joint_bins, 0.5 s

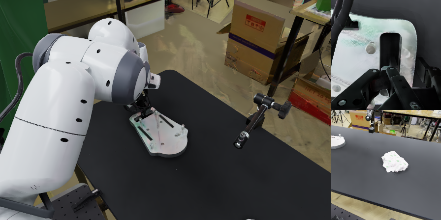R joints 34 50 13 -90 -14 140 48, 491 488 17, -1 0 -100, -8 100 0, 32. Camera 114 -258 817, 41 60 -68, 83 -56 0

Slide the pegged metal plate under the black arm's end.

116 108 130 104 130 132 119 0
